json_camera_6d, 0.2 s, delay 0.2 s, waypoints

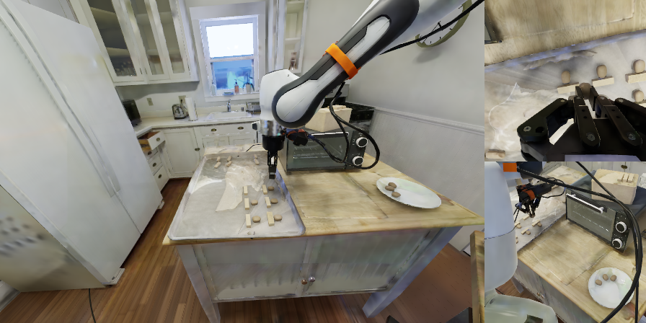R 116 51 583, 6 88 46, -16 47 -87, 15. Camera 428, -7 -88 -47
{"arm": {"position": [0.116, 0.051, 0.583], "rotation": [0.985, 0.023, -0.169, -0.160, 0.465, -0.871], "gripper": 0.015}}

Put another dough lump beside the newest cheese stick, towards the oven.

{"arm": {"position": [0.048, 0.075, 0.623], "rotation": [0.997, -0.069, -0.017, 0.017, 0.462, -0.887], "gripper": 0.000}}
